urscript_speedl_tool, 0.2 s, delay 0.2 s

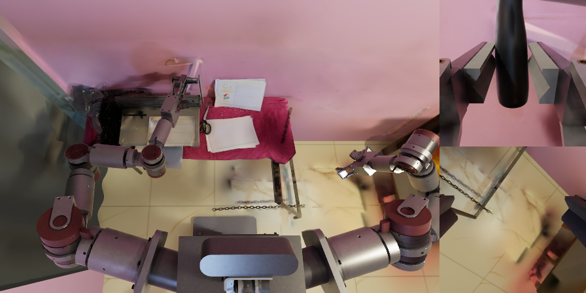R 517 1025 289, 0 96 29, 75 -19 63, 82. L -131 893 573, 21 29 93, 1 95 -30, 28. Camera 1181, 1 94 33, 100 -1 0

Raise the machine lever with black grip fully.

speedl(in_tool([0.000, 0.000, 0.000, 0.00, 0.00, 0.00]), a=5) # right
rq_move(2) # right
speedl(in_tool([-0.017, 0.004, 0.132, 0.32, -0.10, 0.05]), a=5) # left
rq_move(184) # left
